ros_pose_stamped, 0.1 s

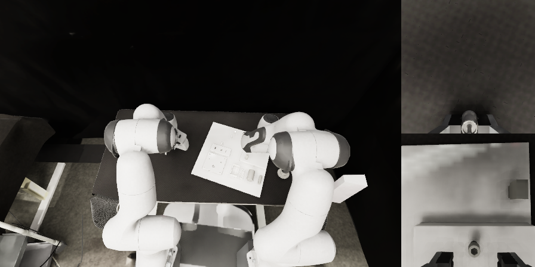R 532 -230 56, 1 1 -100, -28 -96 -1, 40. L 534 259 16, 0 1 -100, -28 -96 -1, 13. Camera -145 49 1152, 57 4 -82, 7 -100 1
right_pose: {position: {x: 0.5317, y: -0.2300, z: 0.0561}, orientation: {x: -0.990, y: 0.141, z: -0.003, w: 0.003}}
right_gripper: {position: 0.0397}
left_pose: {position: {x: 0.5344, y: 0.2595, z: 0.0162}, orientation: {x: -0.990, y: 0.140, z: 0.001, w: 0.003}}
left_gripper: {position: 0.0127}

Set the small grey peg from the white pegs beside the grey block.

right_gripper: {position: 0.0396}
left_pose: {position: {x: 0.5344, y: 0.2595, z: 0.0161}, orientation: {x: -0.990, y: 0.140, z: 0.001, w: 0.003}}
left_gripper: {position: 0.0000}
